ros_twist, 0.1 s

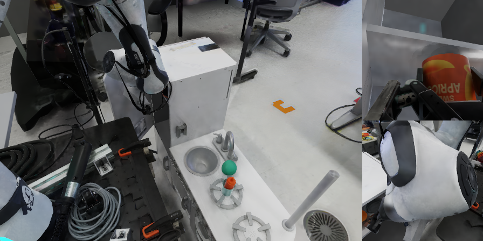R 520 414 253, 65 27 -71, -37 93 1, 63. Camera 281 -330 874, 26 65 -72, 93 -37 0

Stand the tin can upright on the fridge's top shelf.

twist: {linear: {x: 0.008, y: 0.005, z: -0.014}, angular: {x: 0.00, y: 0.00, z: 0.00}}
gripper: {position: 0.024}
